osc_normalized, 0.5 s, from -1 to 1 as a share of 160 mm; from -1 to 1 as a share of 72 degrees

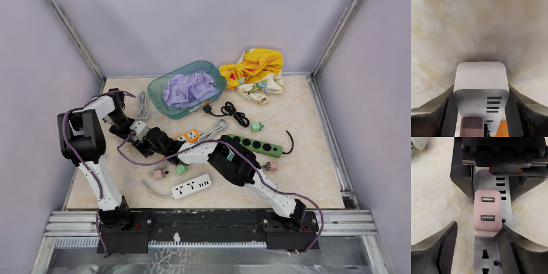R 316 285 49, 44 83 -34, 89 -46 2, 48. L 365 328 15, 0 1 -100, 88 -48 -1, 49. Camera -112 -22 857, 49 3 -87, 0 -100 -3

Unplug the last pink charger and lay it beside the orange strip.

[0.010, 0.000, -0.037, -0.002, -0.002, 0.000, 1.00, -0.009, 0.010, -0.028, 0.006, 0.006, 0.000, 0.84]
